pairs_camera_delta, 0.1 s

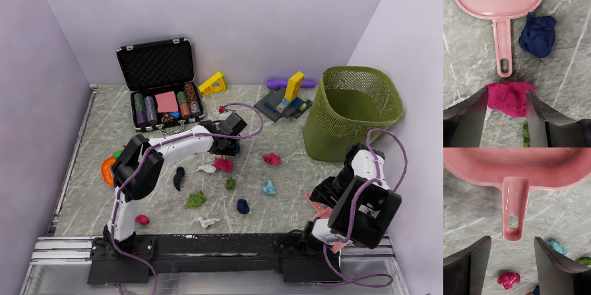R 336 169 928, -17 69 71, -79 33 -51, 49. L 7 10 1011, 7 -2 100, 99 9 -7, 42. Camera 947, 3 -52 -85

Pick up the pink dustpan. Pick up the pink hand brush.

R: position x=+0 y=+0 z=+0 rotation rx=-0.1 ry=-0.1 rz=-0.1 | L: position x=+3 y=-9 z=+4 rotation rx=+2.4 ry=-3.9 rz=-1.6 grip=+1
